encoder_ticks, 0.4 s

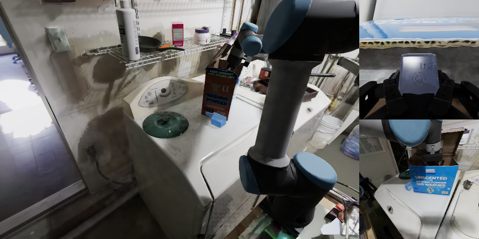R joints -222 -77 94 -115 -77 111, 575 -266 174, 25 7 -97, -45 89 -5, 57. Camera -19 537 558, 64 -51 -57, -61 -79 2
-479,1174,3115,739,1170,3315,57

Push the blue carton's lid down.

-480,1175,3119,734,1173,3316,85
